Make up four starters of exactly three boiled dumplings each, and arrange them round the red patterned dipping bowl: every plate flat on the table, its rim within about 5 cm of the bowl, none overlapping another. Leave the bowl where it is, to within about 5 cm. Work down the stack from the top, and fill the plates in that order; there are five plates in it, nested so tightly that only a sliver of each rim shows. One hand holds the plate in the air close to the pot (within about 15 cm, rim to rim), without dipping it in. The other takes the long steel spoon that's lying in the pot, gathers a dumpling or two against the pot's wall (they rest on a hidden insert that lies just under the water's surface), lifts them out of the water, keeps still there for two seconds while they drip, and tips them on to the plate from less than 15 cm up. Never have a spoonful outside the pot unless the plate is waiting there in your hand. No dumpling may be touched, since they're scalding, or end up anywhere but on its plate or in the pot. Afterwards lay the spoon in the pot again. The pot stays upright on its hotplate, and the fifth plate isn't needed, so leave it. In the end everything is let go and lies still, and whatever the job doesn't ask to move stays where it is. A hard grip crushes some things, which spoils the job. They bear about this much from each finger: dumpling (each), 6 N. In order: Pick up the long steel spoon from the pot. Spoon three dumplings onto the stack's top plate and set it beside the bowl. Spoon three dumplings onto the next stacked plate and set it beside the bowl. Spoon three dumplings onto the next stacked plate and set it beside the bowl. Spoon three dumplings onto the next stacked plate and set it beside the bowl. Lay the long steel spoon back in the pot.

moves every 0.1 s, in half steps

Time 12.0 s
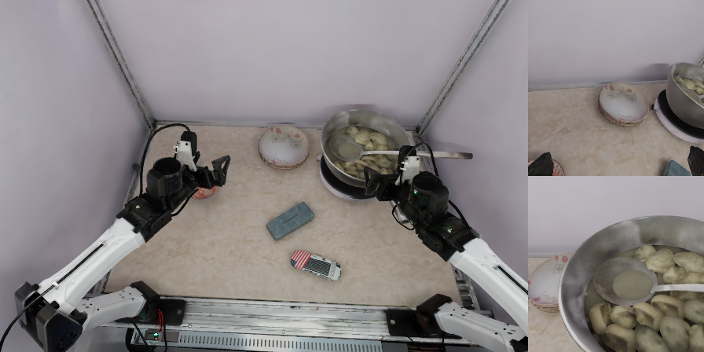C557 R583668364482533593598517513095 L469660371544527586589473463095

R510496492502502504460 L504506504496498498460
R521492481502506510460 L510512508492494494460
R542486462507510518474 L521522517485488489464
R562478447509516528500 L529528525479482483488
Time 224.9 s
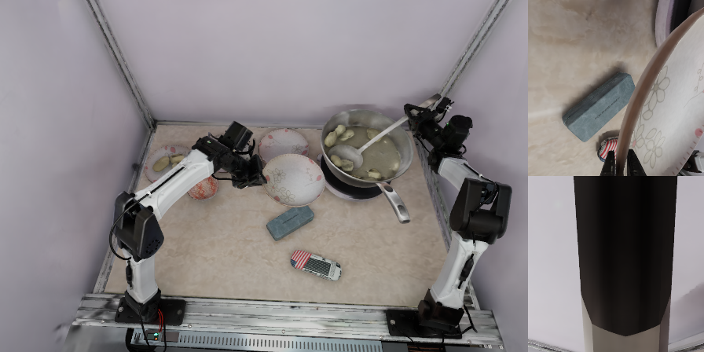C557 R623679436456498590530594517009 L503695371558581508580442513006

R510492508496494508492 L496504500
R512502507494496506492 L498508500
R510500508494498504492 L496510500
R510496508494498502492 L498510498
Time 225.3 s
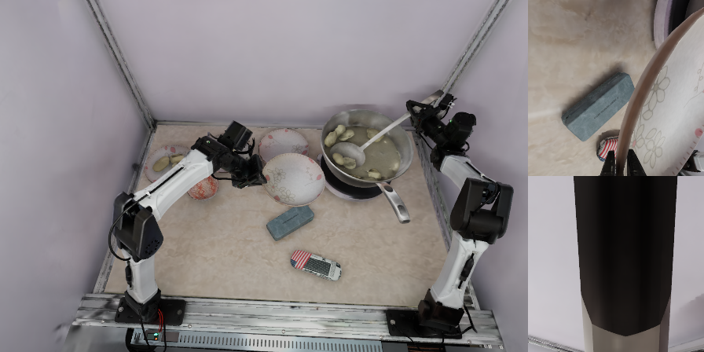C557 R624676436455497589529594518009 L503695371558581508580441513006

R512496507496498500492 L498510498
R512496507 L498510498
R510500506 L498508500
R510506506 L498508500
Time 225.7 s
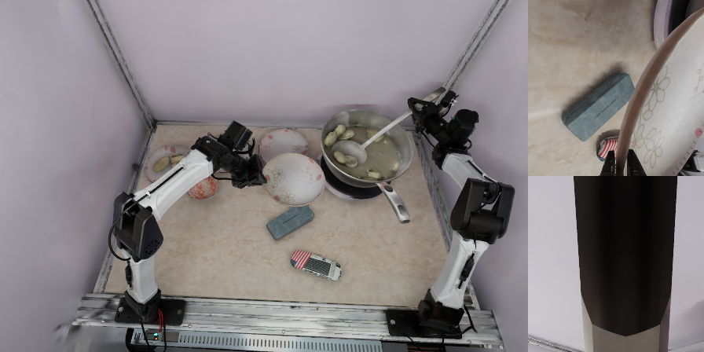C557 R624674437454496589530594519009 L503695371558581508580441513006

R508512504 L498508500
R508512504 L498508500
R508510504 L498508498
R508510504 L498508500
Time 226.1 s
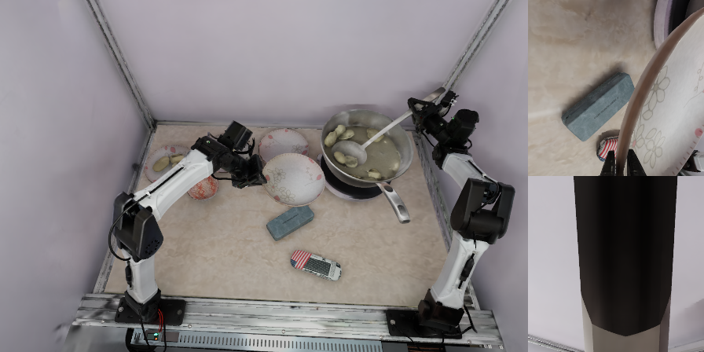C557 R624674437454497589530594519009 L503695371558581508580441513006

R508510504 L498508500
R506512504 L498506500
R502510502 L498506500
R498506502 L500506500
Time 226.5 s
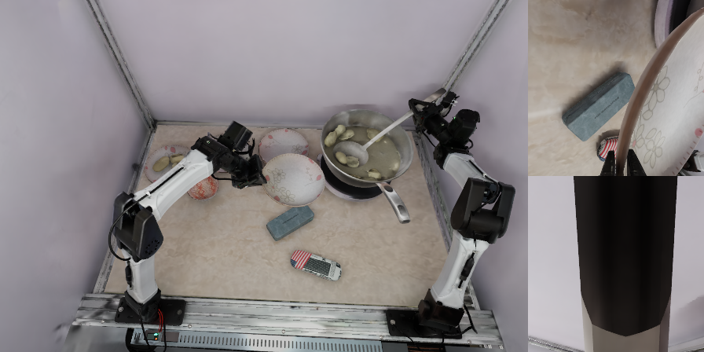C557 R625676437454498589529594517009 L503695371558581508580442513006

L498506500
R498496500 L498506500
R498494500 L498506500
R498496500 L500506500
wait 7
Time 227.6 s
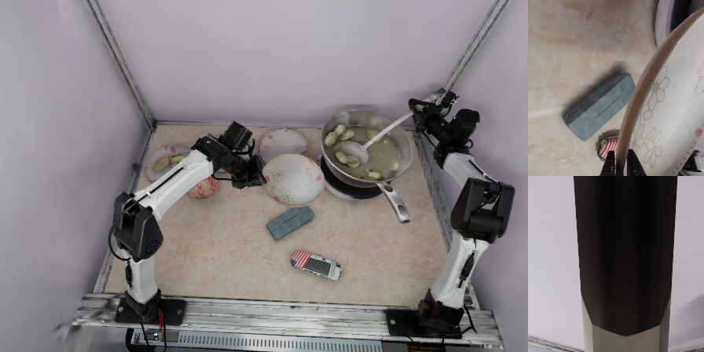C557 R625676437454498589529594517009 L503696371558581508580442513006

hold
hold
hold
hold
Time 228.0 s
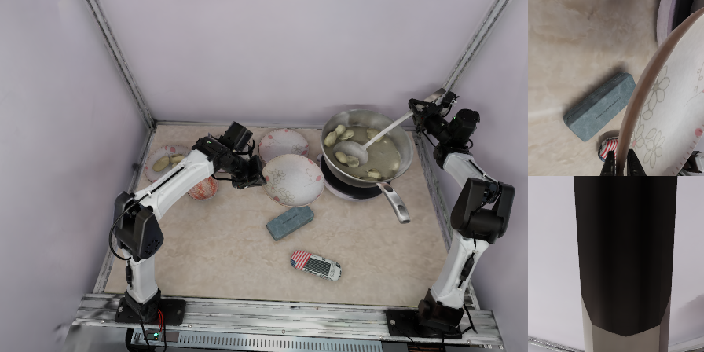C557 R625676437454498589529594517009 L503696371557582508581442513006

hold
hold
hold
hold
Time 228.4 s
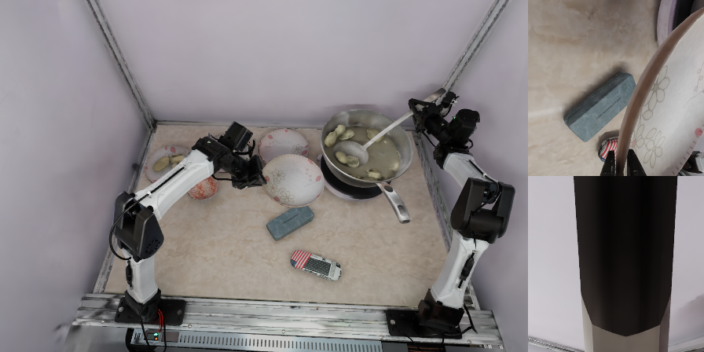C557 R625676437454498589529594517009 L503696371557582508581442513006

hold
hold
hold
hold
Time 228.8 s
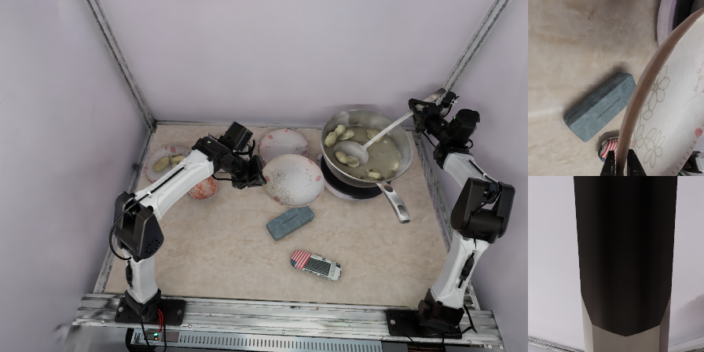C557 R625676437454498589529594517009 L503696371557582508581442513006

hold
hold
hold
hold
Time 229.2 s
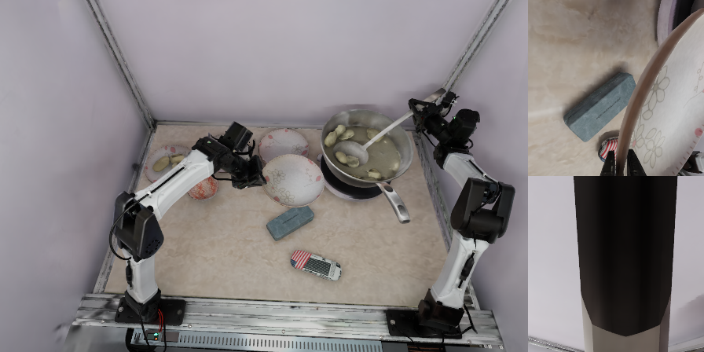C557 R625676437454498589529594517009 L503696371557582508581442513006

hold
hold
hold
hold
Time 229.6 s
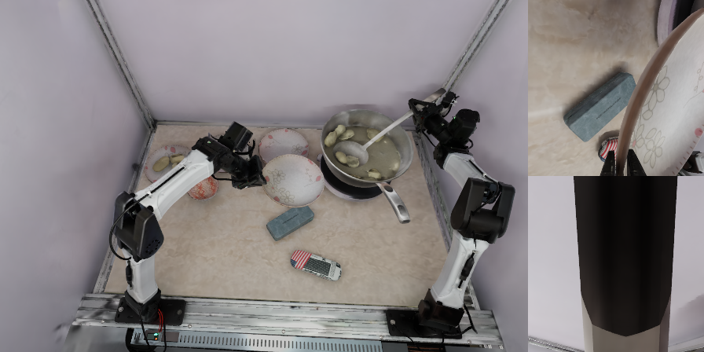C557 R625676437454498589529594517009 L503696371557582508581442513006

hold
hold
R498488500
R496478500
R486456501500498498492
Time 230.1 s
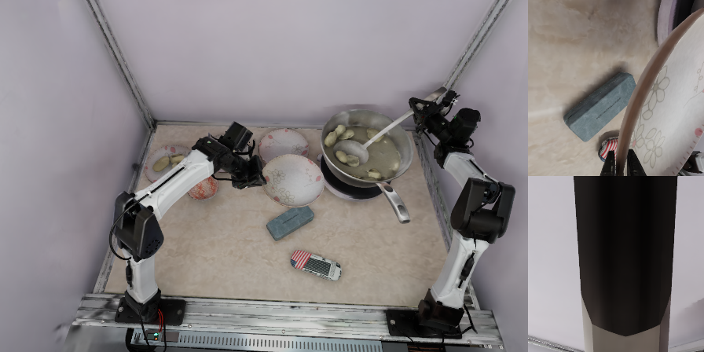C557 R626674438454497589529594518009 L503696371557582508581442513006

R478438499
R452438496496492498492
R426442491496488498492
R419454488496488498492
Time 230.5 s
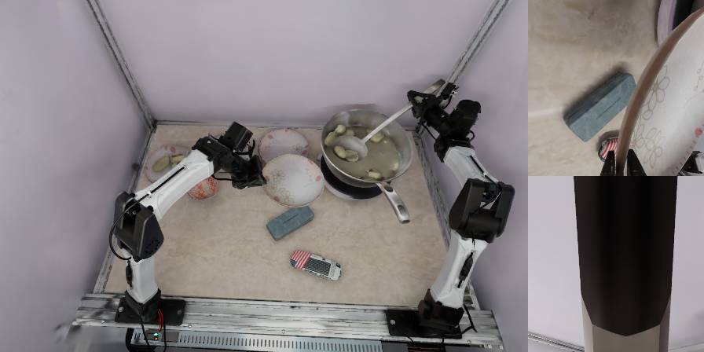C557 R620669439451498587528594518009 L503696371557582508581442513006

R411456484498486498492
R411448480502488496492
R411438480506488496492
R435438479508492496492
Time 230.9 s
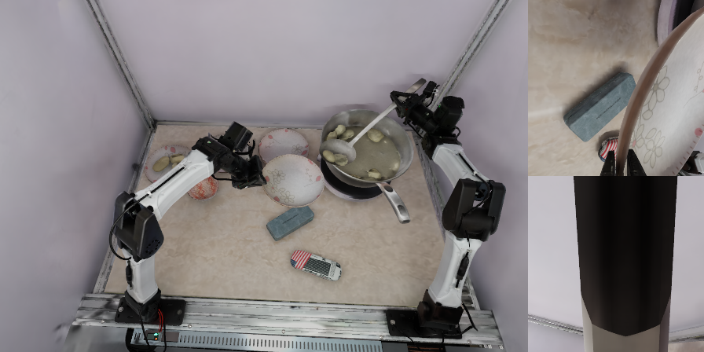C557 R606668439444501583526595517009 L503696371557582508581442513006

R433434477510492494492
R433436475512494491492
R419434474514492491492
R437438477514496491492
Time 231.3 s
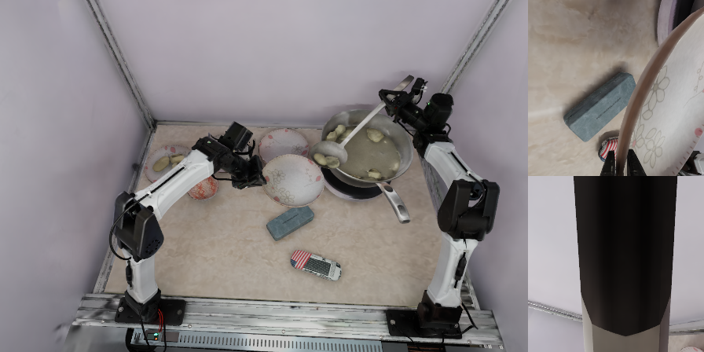C557 R596666438439500579526594520009 L503696371557582508581442513006

R429436473516494491492
R431434473518494489492
R423430471520494489492
R443434475518496491492
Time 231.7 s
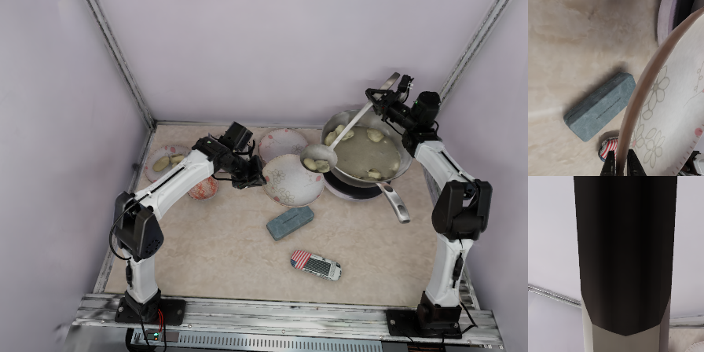C557 R584663436435499576528593526009 L503696371557582508581442513006

R435432471518494491492
R432432467520494489492
R426428467522494489492
R430412455530496489492
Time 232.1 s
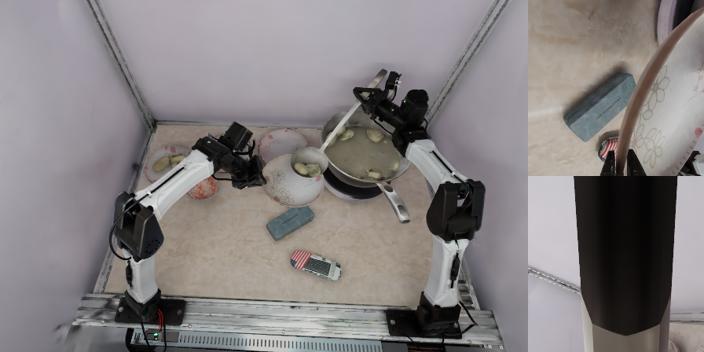C557 R573660434430497572529590532009 L503696371557582508581442513006

R433398443537496486492
R459380430549500486492
R480368419559504485492
R494370410565506487492
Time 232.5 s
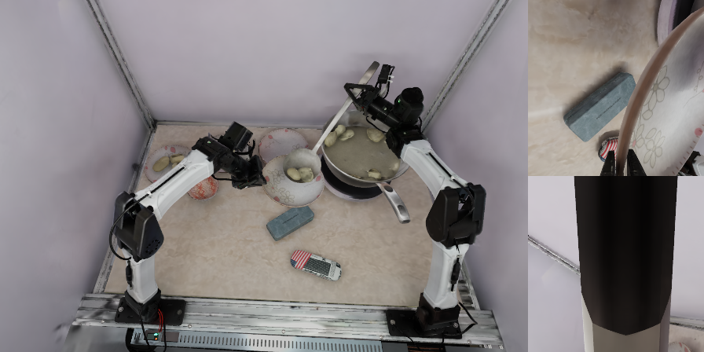C557 R564648426427489567532581548009 L503696371557582508581442513006

R496380406565508487492
R489394400565508487492
R483406397565506487492
R483414395564506489492
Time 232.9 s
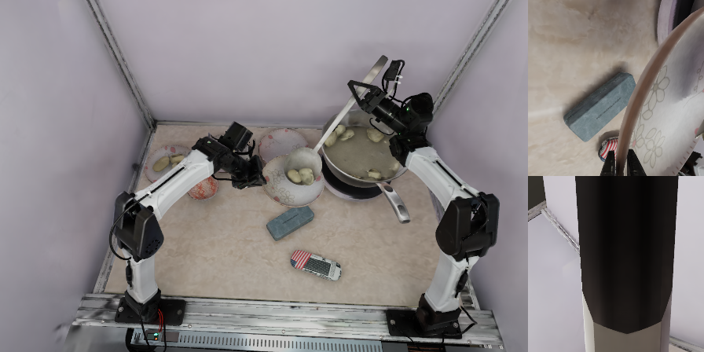C557 R562636414426475562536564568009 L503696371557582508581442513006

R487420394562508489492
R494434412552508492492
R492440410550508492492
R492444408550508492492
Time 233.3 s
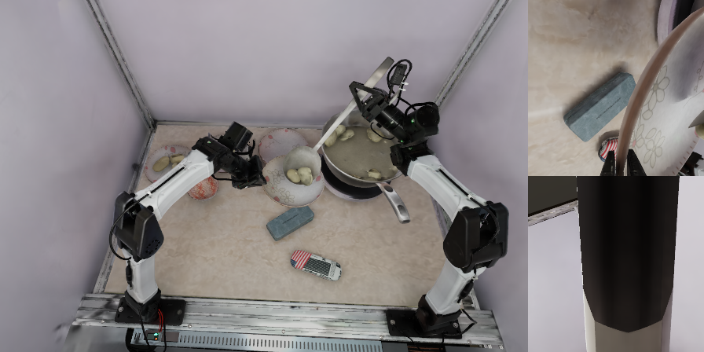C557 R559628402425465556537547580009 L503696371557582508581442513006

R490456412544508492492
R488456404546506492492
R487456400546506492492
R490462402546506492492
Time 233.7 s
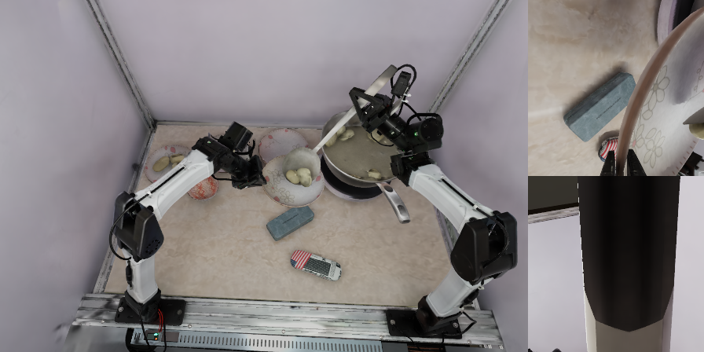C557 R557624391423459549539531587009 L503696371557582508581442513006

R487464396548506492492
R487466394550508492492
R490474406544508492492
R490470416544508492492
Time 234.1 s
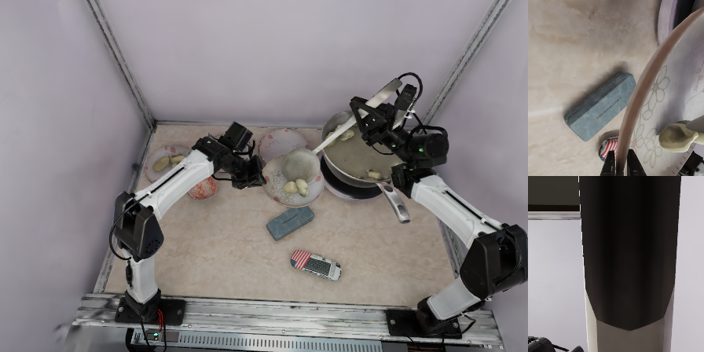C557 R554619377422452540539513591009 L502696371557582507581442513006

R493468428542508492492
R505460474528510493492
R517454515514512493492
R538458550502520494492
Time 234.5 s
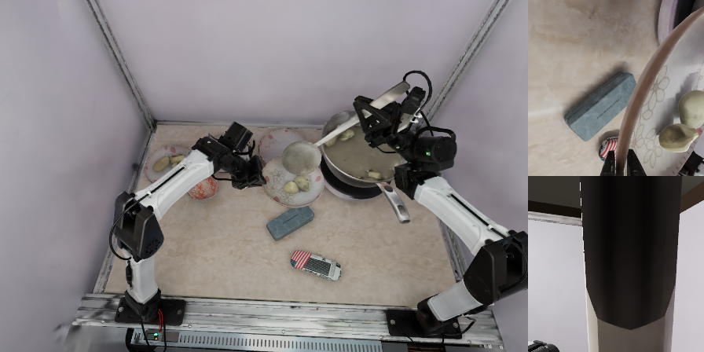C557 R554610371421448533539499592009 L502696371557582507581443513006

R553470574494528492492
R554506588486532491492
R555530600477534489492
R559536601476536491492
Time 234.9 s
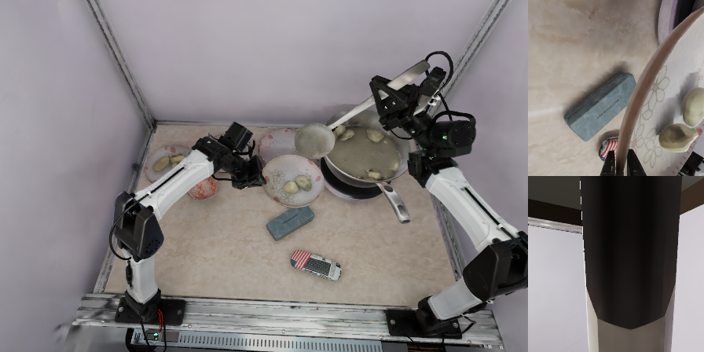C557 R562604378424450541548499588009 L502696371557582507581443513006

R562530597478538491492
R570524597482540493492
R575520599482544493492
R572522597482542495492
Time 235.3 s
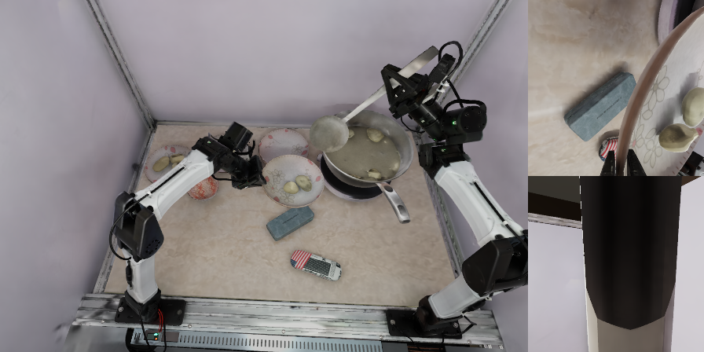C557 R570604388429455554559502581009 L502696371557582507581443513006

R577526599482544493492
R579528601482544493492
R579528599482542493492
R581526598482544493492
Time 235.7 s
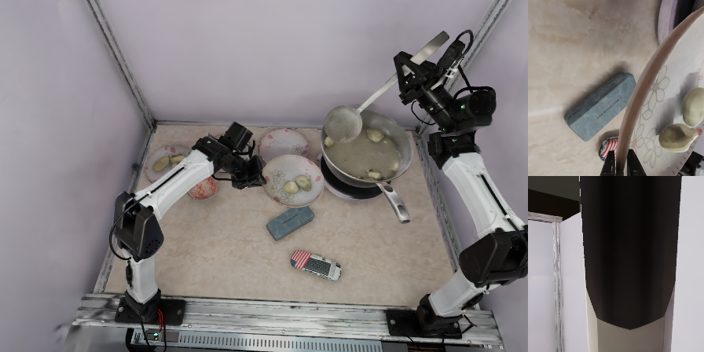C557 R580604399437459566571505571009 L502696371557582507581443513006

R583528598482544493492
R580528594482542493492
R578530589482540491492
R572532581484538491492
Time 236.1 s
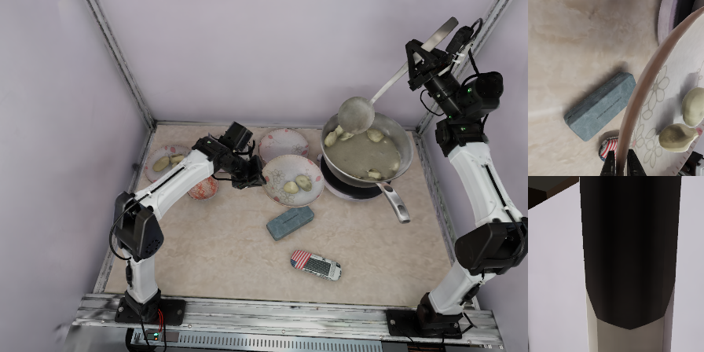C557 R589603410447464577580508559009 L502696371557582507581442513006

R563532571486534491492
R555530562488530493492
R548528552488526493492
R542526542490522492492
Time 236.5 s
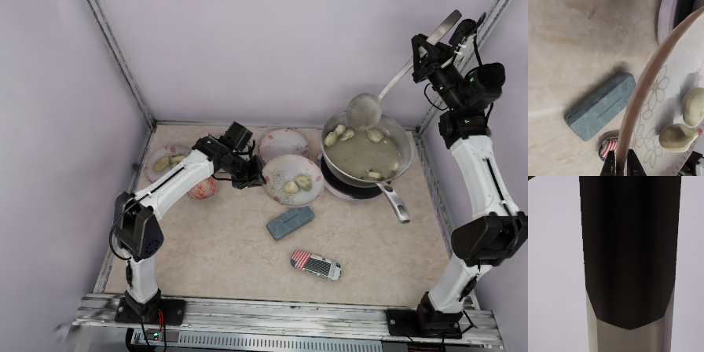C557 R595604416454468583585509551009 L502696371557582507581442513006

R538524536492520492492
R536522532494518494492
R534520533494518494492
R534522533494518494492
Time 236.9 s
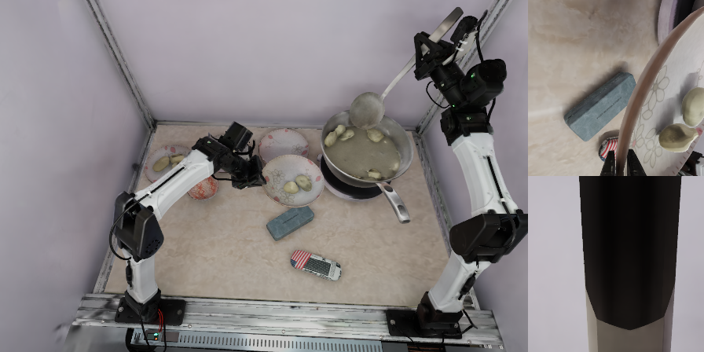C557 R597605419456470585587510548009 L502696371557582507581442513006

R536520532494518492492
R531520527496516492492
R529520523496514492492
R525520519496514494492
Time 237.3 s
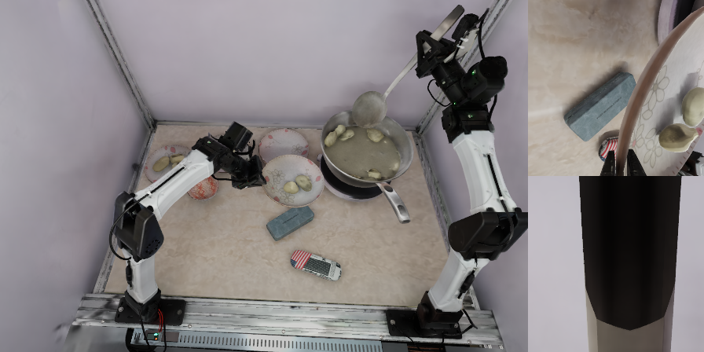C557 R599605421458472586588510546009 L502696371557582507581442513006

R521520517498512494492
R519518515498512494492
R519516515500510494492
R517516515498510494492
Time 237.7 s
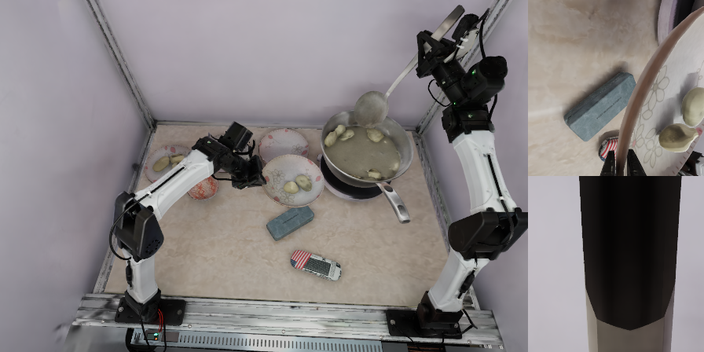C557 R600606421460472587590509543009 L502696371557582507581442513006

R513516513498508496492
R506512508
hold
hold
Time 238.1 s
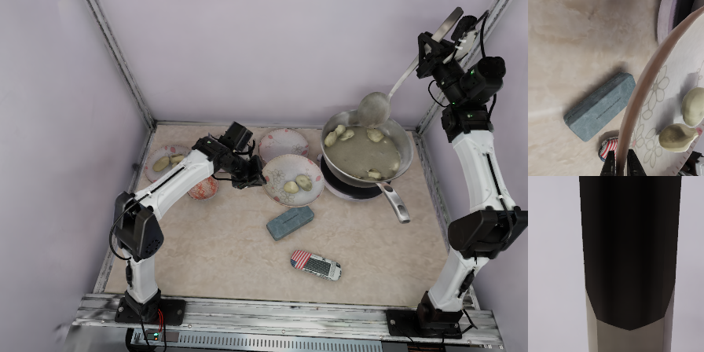C557 R602608423463474589591508540009 L503696371557582508581442513006

R498498496
R496500496
R496498496
R498498496
R498498496
R498498496
R496498496
R498494494
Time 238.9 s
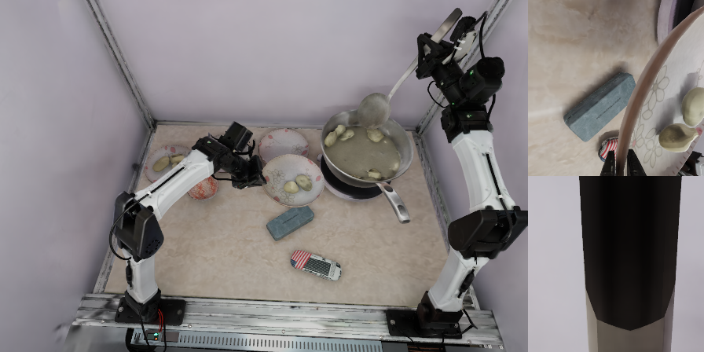C557 R602609423463474589591508540009 L503696371557582508581442513006

R498492494
R498492494
R498490494
R496492492506494496492
R496496490508490490492
R495502486513484477492
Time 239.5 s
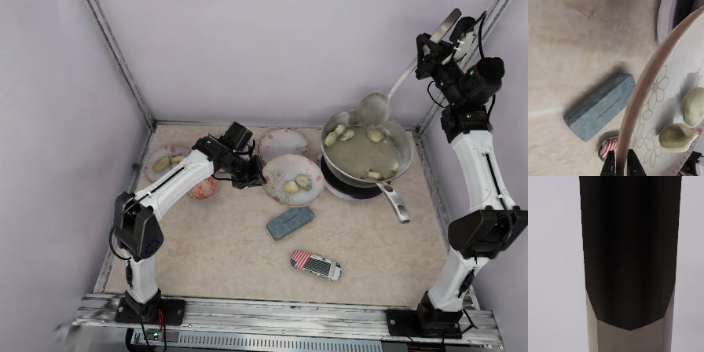C557 R601608423460474588590506543009 L503696371557582508581442513006

R497510484517478469492
R499520480522474461492
R497528476524472457492
R493542476524472455492
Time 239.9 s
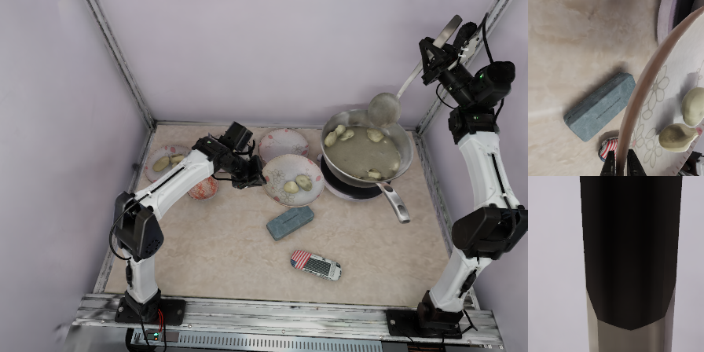C557 R602611420448474581585490552009 L503696371557582508581442513006

R489550476522472457492
R487560479519478467492
R485566481515484475492
R483566481511490483492
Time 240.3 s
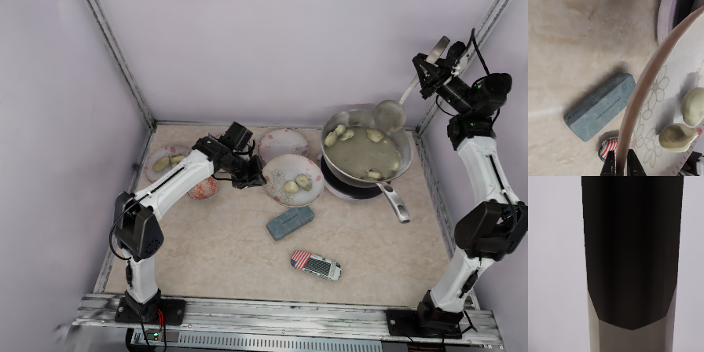C557 R601622418436478573577477560009 L503696371557582508581442513006

R485548477512494489492
R487534479512500491492
R487542489508502494492
R490546498502502496492
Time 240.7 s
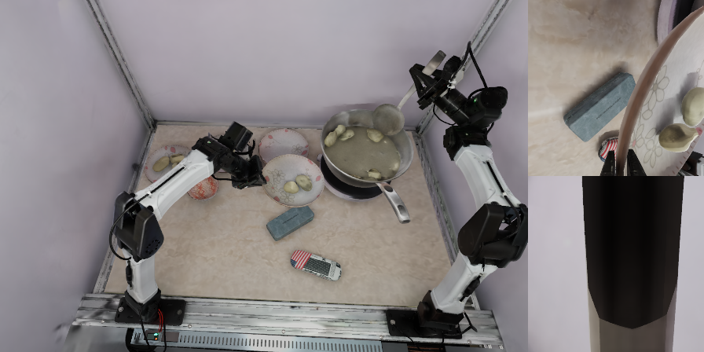C557 R600625413434474571575471560009 L503696371557582508581442513006

R496552508
R512546534484502505492
R527542555475502513492
R546540580461502524492
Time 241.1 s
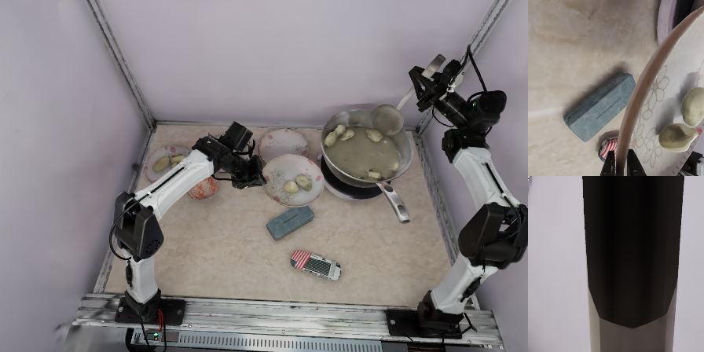C557 R600625413434473570575472560009 L503696371557582508581442513006

R560538597451502532492
R573546603446504537492
R579552601442504539492
R577566599442502541492
